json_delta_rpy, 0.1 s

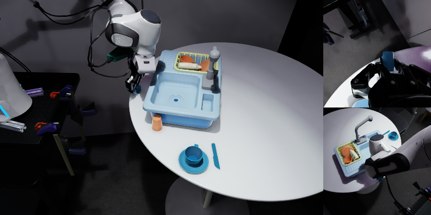R 484 81 24, -25 13 -96, 47 88 0, 37. Camera 589 -720 686, 1 72 -70, 100 -2 0

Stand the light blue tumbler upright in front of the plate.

{"arm": {"grip": 0.00}}
